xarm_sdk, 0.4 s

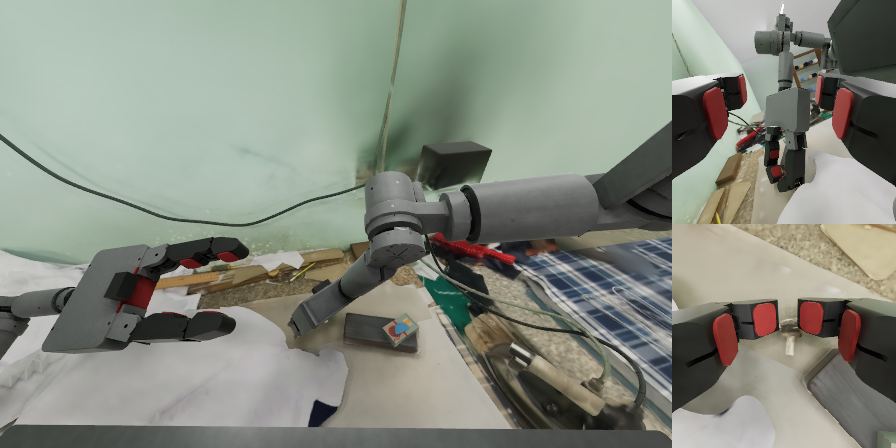R 499 64 23, 37 30 -88, 63 -78 0, 3. L 386 180 296, -2 -98 18, -91 -5 -41, 106. Base. Camera 131 -1 598, 82 1 -58, 1 -100 0
right.set_servo_cartesian([499.5, 64.0, 23.4, -179.9, -28.4, 38.8])
right.set_gripper_position(20)
left.set_servo_cartesian([386.3, 180.1, 295.9, -66.6, -63.7, 157.6])
left.set_gripper_position(850)
base.move(0.0, 0.0, 0.0)

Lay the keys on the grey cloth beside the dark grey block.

right.set_servo_cartesian([500.3, 64.3, 22.9, -179.8, -28.4, 38.3])
right.set_gripper_position(337)
left.set_servo_cartesian([386.4, 180.1, 295.7, -66.7, -63.8, 157.7])
